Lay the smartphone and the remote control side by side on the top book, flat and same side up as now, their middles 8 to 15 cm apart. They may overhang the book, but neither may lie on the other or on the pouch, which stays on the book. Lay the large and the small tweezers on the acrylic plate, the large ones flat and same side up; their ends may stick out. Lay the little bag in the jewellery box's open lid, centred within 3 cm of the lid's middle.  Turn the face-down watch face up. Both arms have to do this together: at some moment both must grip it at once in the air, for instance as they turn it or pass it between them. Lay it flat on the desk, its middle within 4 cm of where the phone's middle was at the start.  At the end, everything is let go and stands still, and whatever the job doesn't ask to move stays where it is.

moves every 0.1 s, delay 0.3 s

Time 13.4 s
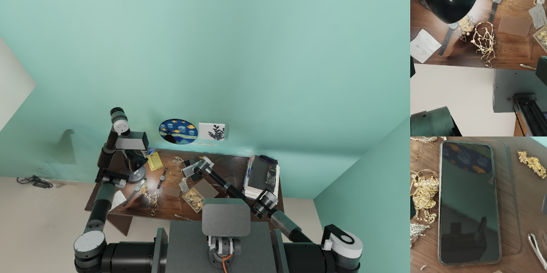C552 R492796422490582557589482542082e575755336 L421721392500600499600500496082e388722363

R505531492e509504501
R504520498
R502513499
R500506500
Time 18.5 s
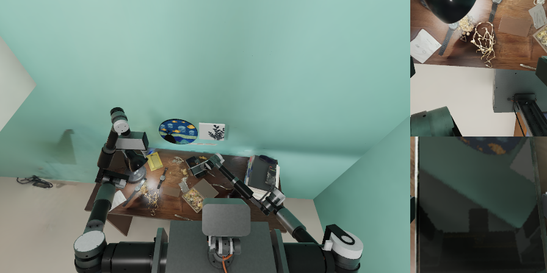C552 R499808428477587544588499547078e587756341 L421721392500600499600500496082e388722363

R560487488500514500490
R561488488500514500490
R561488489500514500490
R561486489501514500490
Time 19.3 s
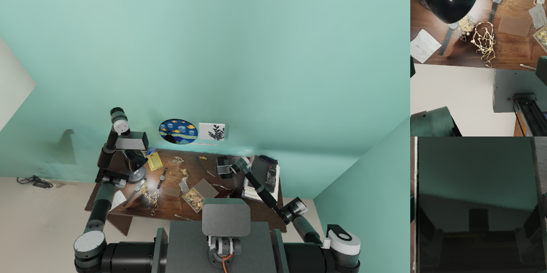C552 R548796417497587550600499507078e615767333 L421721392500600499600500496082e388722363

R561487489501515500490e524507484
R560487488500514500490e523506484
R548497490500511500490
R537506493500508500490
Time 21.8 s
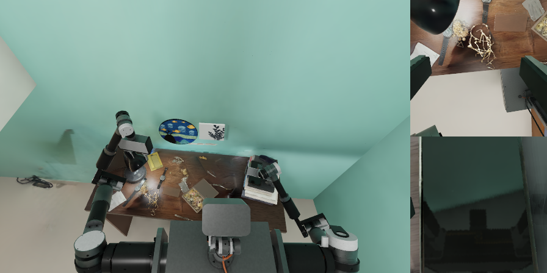C552 R591790409515586548596499472083e634772322 L427729393500600500595500468059e384724361

R499468501 L525539500499533501500
R500477501 L524538500500533501500
R499485502 L524539501500534500500
R499493501 L524538500499534500500
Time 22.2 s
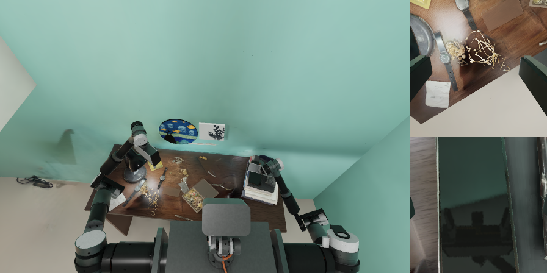C552 R591778408515586548596499472083e632769328 L438745394500600500566500425059e382729358

R500498500 L525538500500533500500
L525538501500533500500
L525538500499533500500
L525538500500533500500
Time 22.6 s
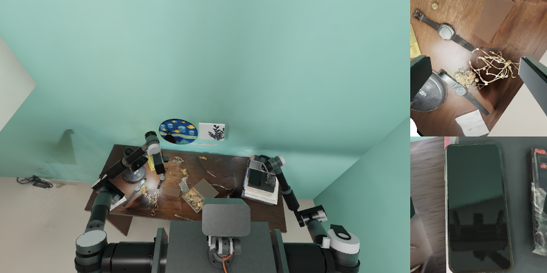C552 R590774409515586549596499472083e631767331 L449762395500600501519501402059e384733357

L524538500500534500500
L525539500500534501500e519518496
L525538501500533501500e523523494
L527539499499533499500
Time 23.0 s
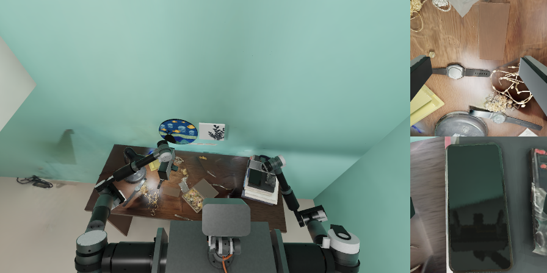C552 R590774409515586549596499472083e631767331 L460778395501600501467501406059e387736356

L525538500499533499500
L520534500500527500500e520518493
L516531500500521501500e522524488
L511521497499512500500
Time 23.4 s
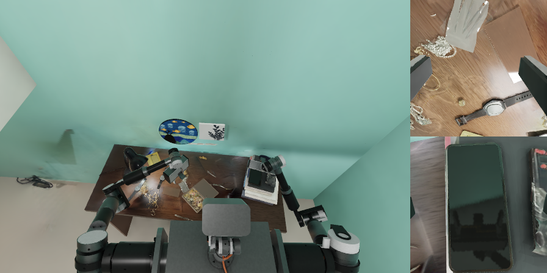C552 R590774409515586549596499472083e631767331 L471794396501600501424502435059e395743355

L504512499500503500500
L501505500e507512492
Le507511493
L502500499
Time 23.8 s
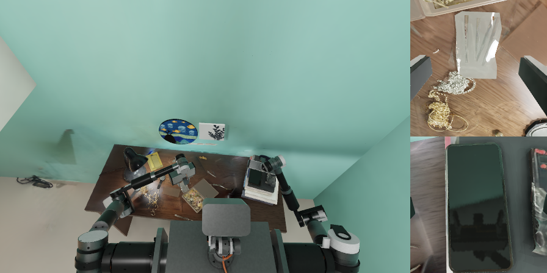C552 R590774409515586549596499472083e631767331 L476804396501600501413501450059e400748352

hold
hold
hold
hold
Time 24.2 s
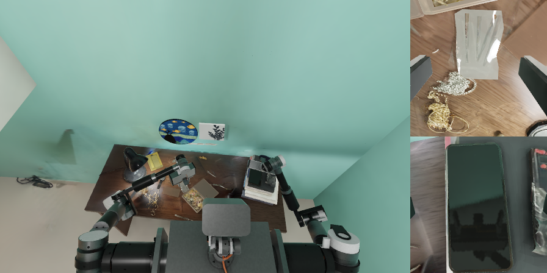C552 R590774409515586549596499472083e631767331 L476804396501600501413501451059e401751350

L499503501
L497507503500501500500
L495514506e507514488
L495519507e510518485
L498522504499500499500
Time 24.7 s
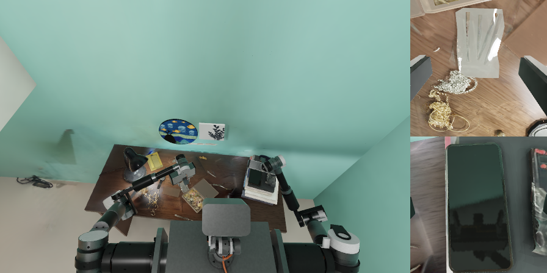C552 R590774409515586549596499472083e631767331 L476805397501600501413501451059e402752350

L498521502
L498514501
L499509500e510512489
L500504500e510511491
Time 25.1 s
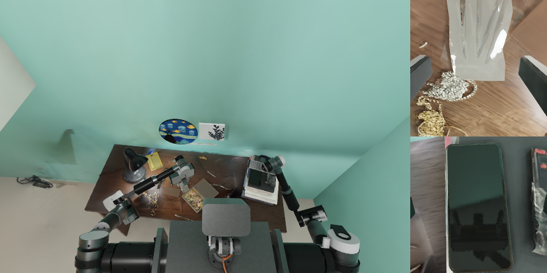C552 R590774409515586549596499472083e631767331 L474814399501600501412502452059e404756346

L502501499
L500500500
hold
hold
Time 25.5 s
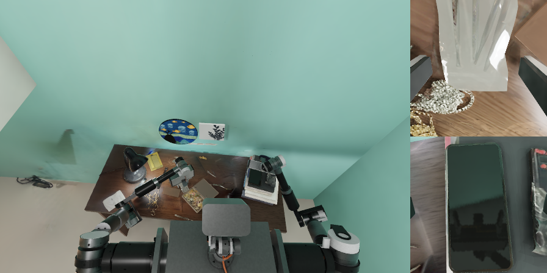C552 R590774409515586549596499472083e631767331 L474817399501600501412501452059e405759343

L500502500
L500503500
L500504500
L500504500e507507494
L500503500500501500480e507506494
L501502499500500500480
L500500500500500500492
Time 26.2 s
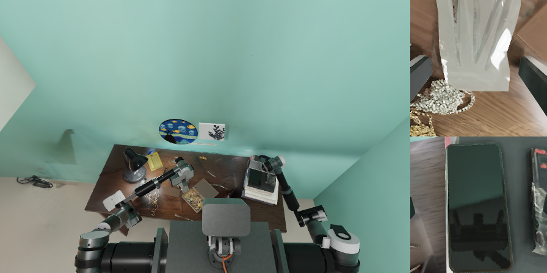C552 R590774409515586549596499472083e631767331 L473818400501600502412501452059e406759343

L500500500500500500493
L500500500500500500493
hold
hold
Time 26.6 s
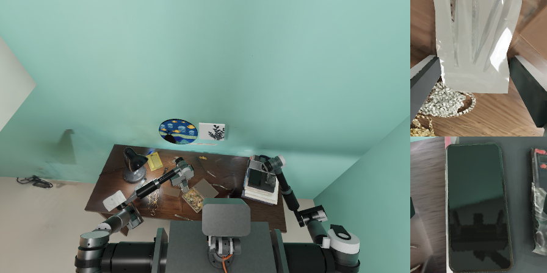C552 R590774409515586549596499472083e631767331 L473818400501600501412501452046e407761341

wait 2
L499499499
L498497498
L496493498
L495489498
L497483499e502500500
L499477499500499500490e505499502
L506467499500496500490
L513459499500494500504
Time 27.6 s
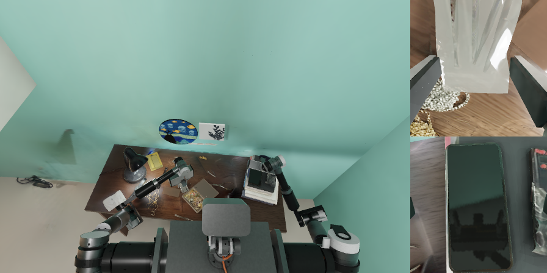C552 R590774409515586549596499472083e631767331 L471814398500600501412500452046e407760342

L528466497500492499500
L541473496501491499500
L551486494501492500500
L558497493500492500500
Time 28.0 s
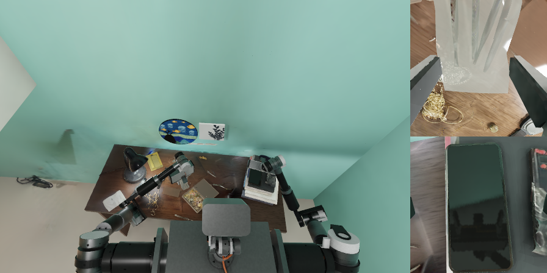C552 R590774409515586549596499472083e631767331 L477799397500600501417501444045e415758345

L552511492499492499500
L542523494500492500500e526498498
L528532495500494500500e514501496
L514538498500496500500
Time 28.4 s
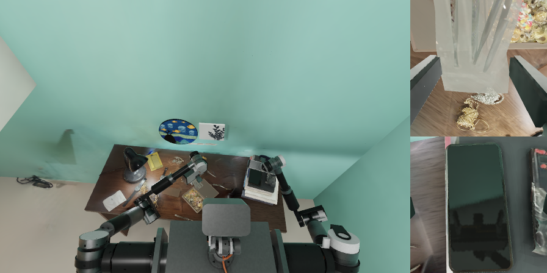C552 R590774409515586549596499472083e631767331 L500797395502600501425502434045e430757346

L507529498
L501522498
L500512499
L500505499
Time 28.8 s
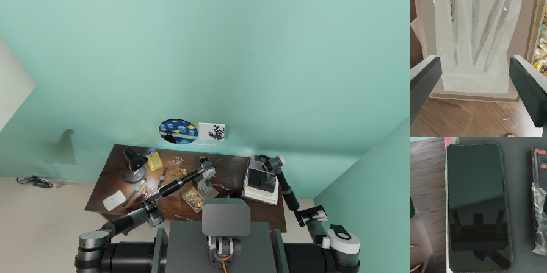C552 R590774409515586549596499472083e631767331 L507812393501600501430501428045e436757344

L500502500500500500514
L499501500500500500509
hold
hold
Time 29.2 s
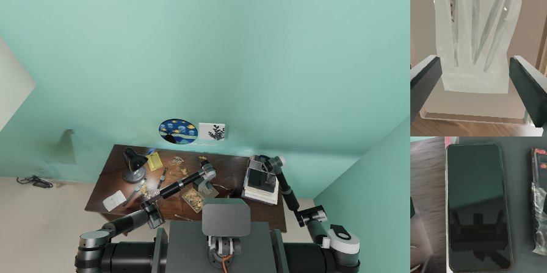C552 R590774409515586549596499472083e631767331 L508814394501600501430502428054e436759343

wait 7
L500497500
L500493500
L502487503
L503482505
L509483519500498500472
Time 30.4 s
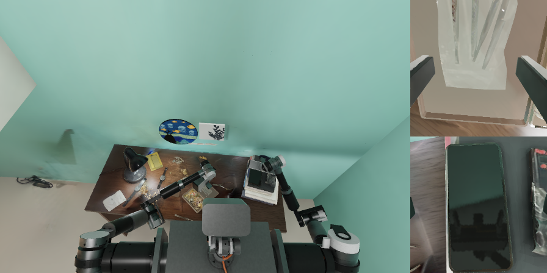C552 R590774409515586549596499472083e631767331 L508814393501600501430501429055e437758344

L515486531500497500472
L519488541500497500491
L523490549500496500500
L518495542500497501500e525452526
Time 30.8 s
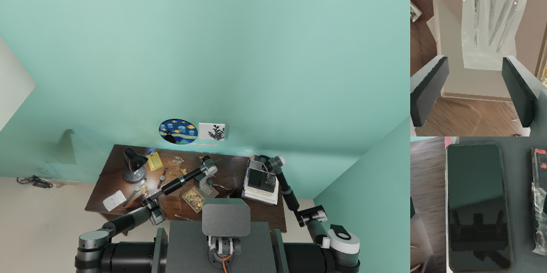C552 R590774409515586549596499472083e631767331 L511807400500600500432501427030e441751348

L515499532501498500500e520458520
L506501520
L501504506
L501502501
